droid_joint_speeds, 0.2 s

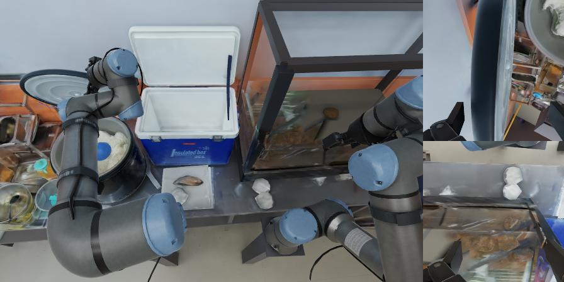R joints -75 -43 -102 -115 88 189, 189 -400 628, 18 1 -98, -10 100 0, 87. L joints -75 -75 -110 -41 125 109, 478 459 643, 39 70 -60, -86 5 -50, 88. Camera -164 24 1234, 54 -3 -84, -3 -100 2

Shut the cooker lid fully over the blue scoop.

[0.00, 0.00, 0.00, 0.00, 0.00, 0.00, 0.01, -0.02, 0.11, -0.20, 0.17, 0.08, -0.09, 0.00]
